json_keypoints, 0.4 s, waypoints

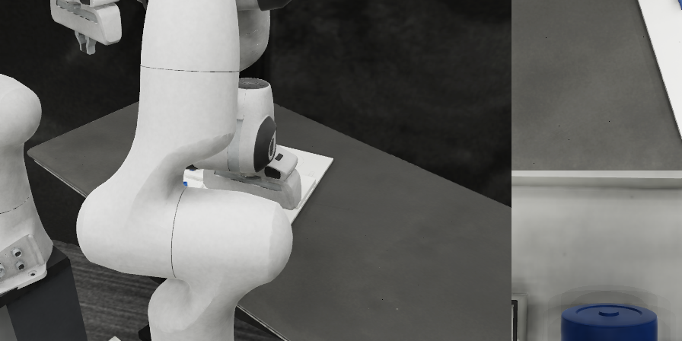R 378 -16 42, 0 0 -100, 30 -95 1, 32. L 325 400 290, -5 1 -100, -2 -100 -1, 0. Camera -382 -705 840, 62 55 -57, 66 -75 0
{"right": {"points": [377.9, -15.4, 161.6, 370.5, 8.8, 41.5, 386.1, -40.7, 41.8]}, "left": {"points": [331.3, 398.7, 409.7, 325.2, 390.0, 289.8, 325.7, 410.0, 290.0]}}

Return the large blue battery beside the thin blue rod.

{"right": {"points": [382.9, -15.0, 153.8, 380.1, -5.1, 33.8, 385.8, -24.2, 33.7]}, "left": {"points": [331.2, 398.7, 409.7, 325.3, 390.0, 289.7, 325.6, 410.0, 289.9]}}
